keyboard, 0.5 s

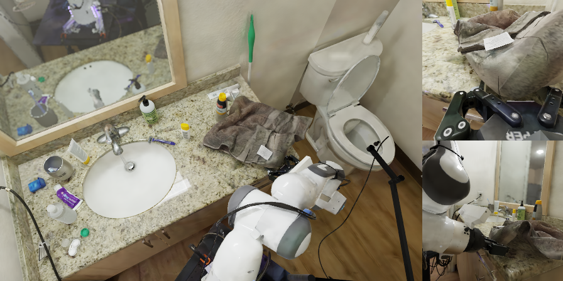R 281 1136 474, -61 37 70, 75 0 66, 88. Camera 1151, 0 89 45, 100 0 0

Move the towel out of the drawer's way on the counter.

> d2 f2 s3 k5 l5
